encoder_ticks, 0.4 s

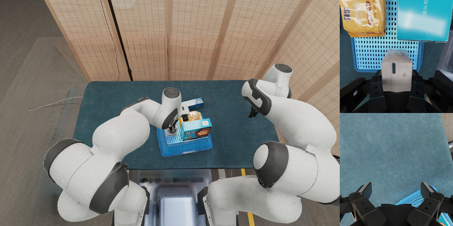R joints 8 -13 -29 -135 -8 123 51, 436 -427 271, 0 0 -100, -93 37 0, 85. L joints -22 -14 -10 -149 -4 135 3, 354 26 204, 0 0 -100, -98 -21 0, 38. Camera -102 34 1125, 52 0 -86, 1 -100 0
2139,1896,1715,510,1961,3452,2625,85,1794,1883,1936,350,2005,3582,2087,38

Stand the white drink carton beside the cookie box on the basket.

2139,1896,1715,510,1961,3452,2625,85,1794,1910,1932,341,2008,3618,2082,6
